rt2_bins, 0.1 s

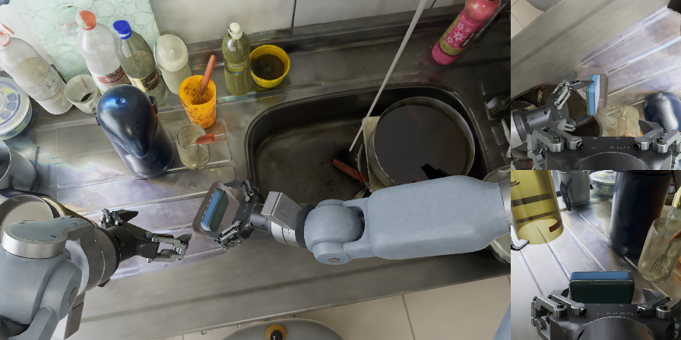R 427 104 228, 40 68 -62, 86 -51 0, 103. L 369 180 394, 35 -34 -87, 52 84 -12, 103. Camera 195 53 1112, 32 -5 -95, -16 -99 0

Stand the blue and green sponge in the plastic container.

0 127 127 130 128 128 128 1 128 128 128 128 128 128 1
